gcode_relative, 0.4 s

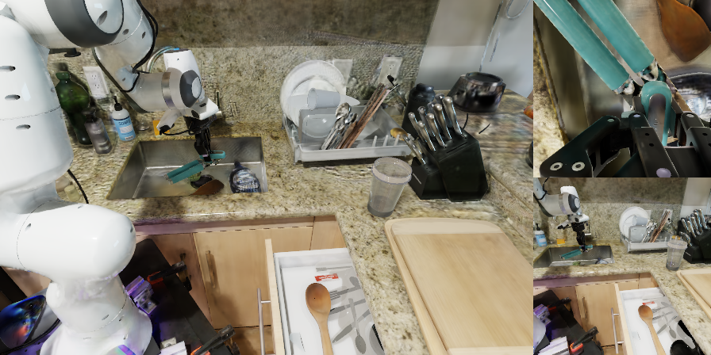R 445 333 225, 11 -6 -99, 64 77 3, 26. Camera 53 -447 779, 51 61 -61, 77 -64 0

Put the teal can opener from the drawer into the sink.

G91 G1 X-1.8 Y-2.6 Z-58.1 A0.2 B0.4 C0.1 S0.2
